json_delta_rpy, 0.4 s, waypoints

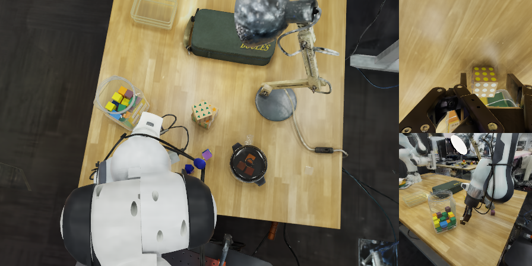R 450 253 25, 23 24 -94, -69 72 2, 55. Camera 311 3 1109, 19 6 -98, 31 -95 0

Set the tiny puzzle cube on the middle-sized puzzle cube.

{"arm": {"position": {"x": 4.4, "y": 0.6, "z": -3.5}, "rotation": {"roll": -0.4, "pitch": -0.8, "yaw": -1.7}, "grip": 0.11}}
